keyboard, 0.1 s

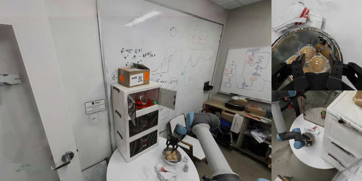R 363 1000 941, -46 78 -42, -65 2 76, 52. Camera 1107, 0 31 95, 100 1 0

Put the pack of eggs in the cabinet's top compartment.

> f3
